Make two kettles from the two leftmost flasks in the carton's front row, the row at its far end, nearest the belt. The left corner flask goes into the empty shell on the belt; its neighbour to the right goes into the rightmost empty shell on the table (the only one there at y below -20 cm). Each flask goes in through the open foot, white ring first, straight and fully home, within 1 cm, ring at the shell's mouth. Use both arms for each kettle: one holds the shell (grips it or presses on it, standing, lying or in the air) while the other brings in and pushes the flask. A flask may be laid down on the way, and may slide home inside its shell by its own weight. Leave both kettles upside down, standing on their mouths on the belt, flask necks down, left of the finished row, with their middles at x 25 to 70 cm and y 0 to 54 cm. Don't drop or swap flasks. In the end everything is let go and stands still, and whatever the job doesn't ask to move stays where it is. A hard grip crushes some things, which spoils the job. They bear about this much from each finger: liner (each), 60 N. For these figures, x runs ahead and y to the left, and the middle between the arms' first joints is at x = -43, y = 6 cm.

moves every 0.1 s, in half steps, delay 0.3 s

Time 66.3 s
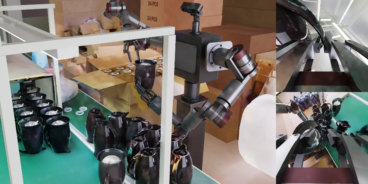C520 R498618692521577440402521493032e454562802 L499647674427442535447516417008e586653604

R502508501500500500483
R500504500500500500487
hold
R500500500500500500495
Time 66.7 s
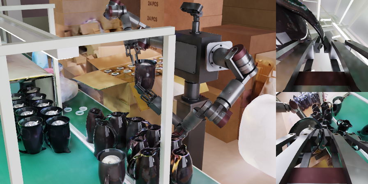C520 R499622691520577439402521493009e453563801 L499647674427442535447516417008e586653604

R500500500500500500495
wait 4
R500498500 L498502499500500500520
R500496500 L498502499500500500520
R500496500 L498500499500498500517
R500494500 L498500496
R500494500 L526524483
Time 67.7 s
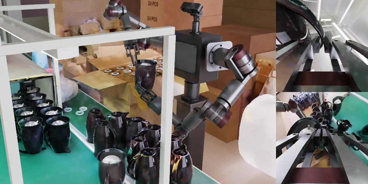C520 R498622691520577440402520493006e453563801 L499647674427442535447517417010e587654604

R500496500 L553546471
R498498499 L553546456507500493500
L544534450515502488500
R491500492500504500495 L519512436529502479500
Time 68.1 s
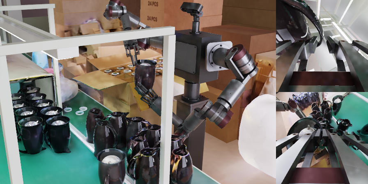C520 R498623692520578440402520493006e453563801 L502649672427441535447517417026e588655603

R484502484500508500495 L500492425541502472500
R470506473500512500495 L482474413550502466500
R461508464500514500495 L472464409555502462500
R456508458498516499495 L467458406557502461500
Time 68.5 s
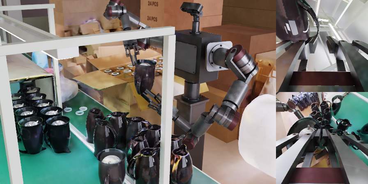C520 R498622691520578440402521495006e453563801 L510654663423444529447531421026e595657598

R454510457498518499495 L466460407557502461500
R453512456501520498495 L460466415555500462500
R453510456501520498495 L455470424556500463500
R453510456500518500495 L444476436559498463500
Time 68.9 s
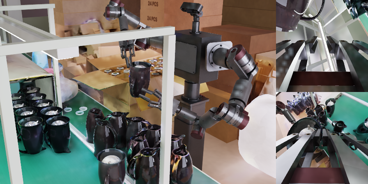C520 R489624683513577438403521506006e454563797 L504646643408462509463577448026e603648584

R453510456500518500495 L436482445558496464500
R454512454498518499495 L430486453558496464500
R454512454498518499495 L429486455558496464500
R453512456501520498495 L439482461560494465500
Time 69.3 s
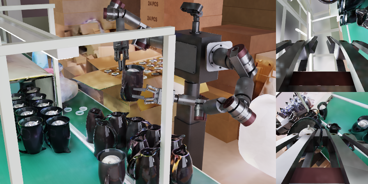C520 R479626674504577437405522520006e456563791 L494642628401488498488598487027e607636574

R453512456501520498495 L446478466560492465500
R454512454500518500495 L467474478560490465500
R453512456500518500495 L485466483558488467500e484436494
R455512455499518497495 L503462492560486468500e489440498
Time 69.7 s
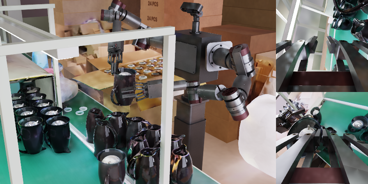C520 R469627666497577436408524532006e458565785 L482641620401513494512596525027e604625571

R455512455499518497495 L517464500563484468500
R456512458501518498495 L523460501560484468500
R457512459501518498495 L523458501558484467500
R467512463500516500495 L525458502560484468505
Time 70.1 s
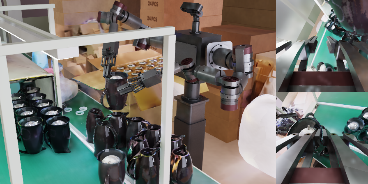C520 R458629656488576437415525546006e462567775 L479636617410543499531566569027e600610570

R474510470500512500495 L524458504560484468505
R487506484 L524462504557484469505
R498504496 L523464506557484469500
L519470503547488474500e484492509
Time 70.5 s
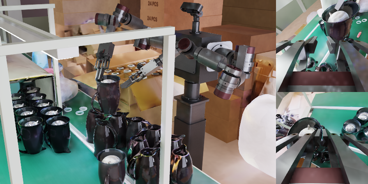C520 R449631648481577439421525556006e467571766 L484629617422562512532521592029e600599570

L515474503539490478500e484498509
L508490506522496488500
L502498504507498497500
hold
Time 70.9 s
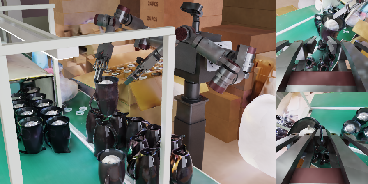C520 R448632647480577439422525557006e469572764 L488623617434569529522480596032e598594571

hold
hold
hold
L474500502
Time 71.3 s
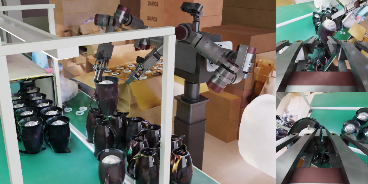C520 R448632647480577439422525557006e469572764 L489622617436570533520474594032e597594572

L452500506502500501500
L429502515503502502500
L413504518505500503500
L409508523506500502506
L411510522506500502506
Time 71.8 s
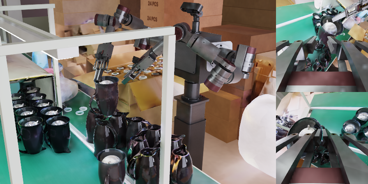C520 R448632647480577439422525557006e469572764 L483622618436569533520473594032e592593575

L423516521504500501505
L438522521
L458528520
L472532517502500501500
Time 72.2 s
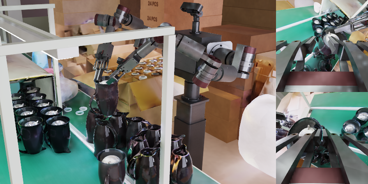C520 R448632647480577439422525557006e469572764 L464623620434566535520470593037e581592585

L485532512502500501482
L492530509500500500482
L497524508500500500480
L500518507500500500491
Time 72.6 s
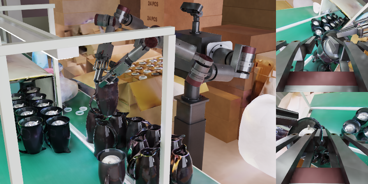C520 R448632647480577439422525557006e469572764 L456629624433565536521469593035e574594592

L501510503500500500483
L500504500500500500487
L500500500500500500492
L500500500500500500492
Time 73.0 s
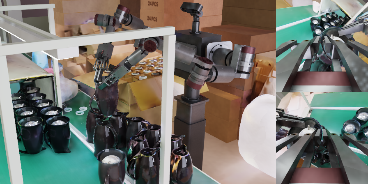C520 R448632647480577439422525557006e469572764 L455633625433565536521470593011e574596591

L500500500500500500492
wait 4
R498500499500500500530
R501500498500500500530 L500498500
R498498503500500500523 L500496500
R493496507500500500506 L500494500
R491470513 L498494496501498498492
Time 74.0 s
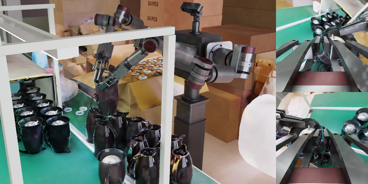C520 R448631646480576439422525557020e469572764 L455634625434566536521470593009e574596591

R491444520502500501500 L497496493500496500492
R490446547506500506500 L493500474498484499492
R489462570506500509500 L490504450497472498492
R483480600508500513500 L483506418495456497492
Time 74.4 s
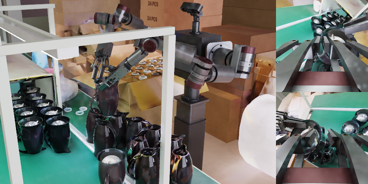C520 R447627648480576439422525557034e468570766 L455633624434566535520470593009e574596591

R478490618512502515500 L479508399495444497492
R476494626513500516506 L478520393492446497492
R478494625512500515506 L477530398492450497492
R481496615510500514505 L482554413495462497492
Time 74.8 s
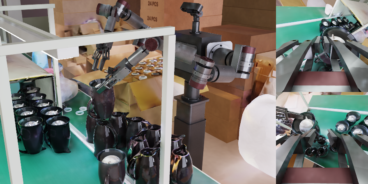C520 R446621664475578443420517558034e465562777 L453635613429568517493469595009e575595590

R482496601508500513500 L485574432497476498492
R489496560504500508500 L492604451498488499492
R493496522 L496620466
R497498505 L502626479
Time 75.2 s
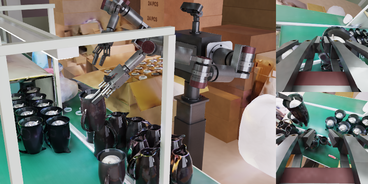C520 R443621686468580449419505558040e462555794 L449641595429570493465473590009e574594593

L502622489
L502604497e501564506
L503586499e502556508
L502548501
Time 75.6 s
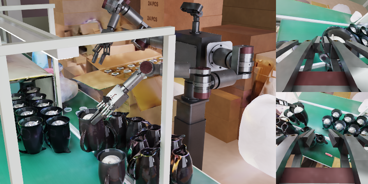C520 R442621694465580451419501558040e461554800 L448667587429570488460474588009e574607591

L502518501
hold
hold
hold
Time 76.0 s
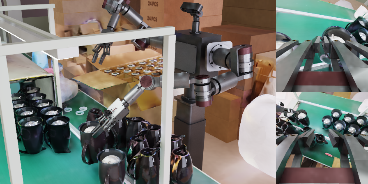C520 R442621694465580451419501558040e461554800 L448681587430570488460474588009e575617592

L498514499
L497530501
L499544502500498500492
L501550503
L502548501
L502542501
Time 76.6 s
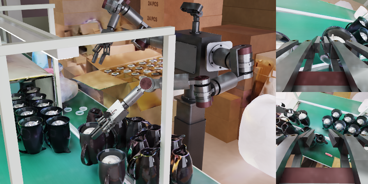C520 R442621694465580451419501558040e461554800 L448684586429570488459474587009e574618593

L502534501
L502530501
L500516500500500500527
L500506500500500500527
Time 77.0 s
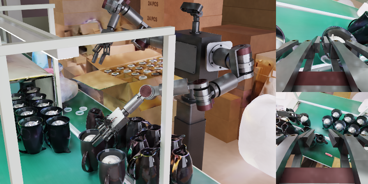C520 R442621694465580451419501558040e461554800 L448693586430570488459474587009e574623594

L502502501498500499522
L502502501498500499505
hold
hold
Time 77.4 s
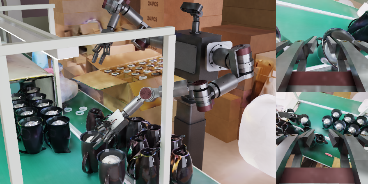C520 R442621694465580451419501558040e461554800 L447695586429569488459473587032e574624595

hold
L502498497
L503496492
L506464494
L511432498
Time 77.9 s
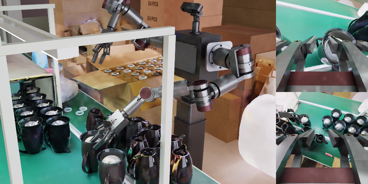C520 R442621694465580451419501558040e461554800 L447695587429569487459474587034e574624595

L519408503
L529402510
L549402516496502495510
L565406522494504491510
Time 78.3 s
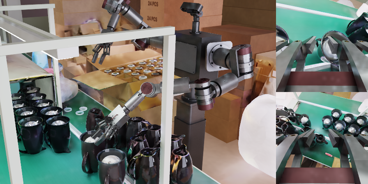C520 R442621694465580451419501558040e461554800 L450687587430570488459474587034e576620591

L580414520491506484519
L593422517488508478514
L597430517487508472521e506446494
L597436517487510472514e501450503
